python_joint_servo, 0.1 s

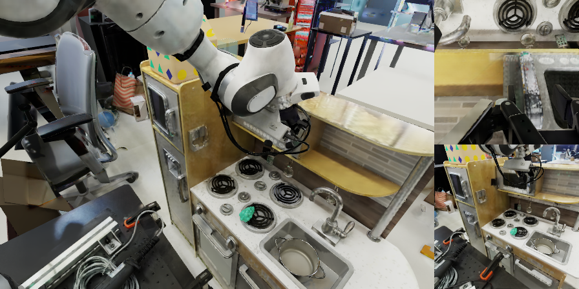R joints 5 30 -4 -106 11 165 -12, 763 13 346, 48 4 -88, -7 100 0, 48. Camera 228 -339 761, 47 64 -61, 80 -59 0
arm.servo_j([0.094, 0.520, -0.077, -1.845, 0.196, 2.875, -0.204])
arm.gripper.move(0.048)

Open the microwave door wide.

arm.servo_j([0.115, 0.523, -0.103, -1.836, 0.182, 2.850, -0.172])
arm.gripper.move(0.007)
